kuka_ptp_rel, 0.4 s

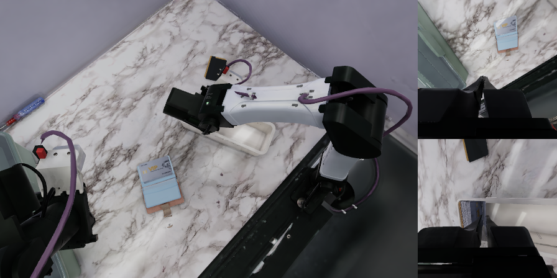R joints 25 105 70 -42 37 96, 374 -209 55, 41 -46 -79, -90 -32 -29, 10. L joints -25 98 108 -76 6 14, 320 152 243, 32 -26 -91, -64 -77 -1, 0. Camera 149 3 752, 21 -22 -95, -72 -69 0

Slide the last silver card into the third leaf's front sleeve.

R: PTP_REL {A1 0.07, A2 -0.07, A3 -0.09, A4 0.14, A5 0.03, A6 0.11}
R: GRIP(0.0)
L: GRIP(0.2)
